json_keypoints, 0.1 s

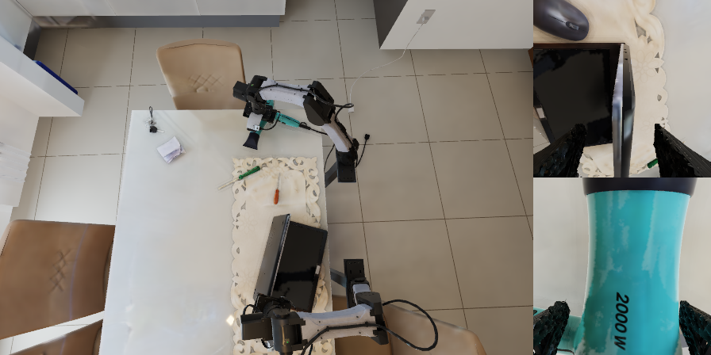R 388 -455 52, -5 2 -100, 95 -30 -5, 94. L 361 285 223, 16 -9 -98, 95 -26 17, 60. Camera 362 95 1143, 0 -24 -97, -100 0 0
{"right": {"points": [394.4, -457.1, 172.2, 334.0, -437.7, 55.5, 442.7, -471.7, 49.3]}, "left": {"points": [342.2, 296.0, 340.9, 399.0, 275.1, 229.8, 322.6, 295.6, 215.9]}}

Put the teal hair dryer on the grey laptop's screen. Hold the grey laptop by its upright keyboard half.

{"right": {"points": [397.7, -457.9, 159.2, 341.5, -440.4, 40.1, 450.2, -474.5, 38.3]}, "left": {"points": [345.4, 296.6, 331.9, 393.5, 282.4, 218.7, 334.7, 298.0, 208.5]}}
